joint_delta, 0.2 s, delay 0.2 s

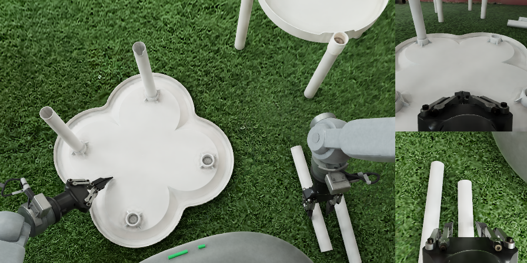R joints -2 41 -91 76 -45 40 -31, 207 -336 28, -40 2 -92, 5 100 0, 43. L joints 40 -61 19 -34 -22 -31 45, 441 158 22, 34 -78 -53, -92 -40 -1, 0. Camera 119 8 1248, 30 -8 -95, -26 -96 0

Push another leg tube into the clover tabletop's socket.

R516527448476510482536495
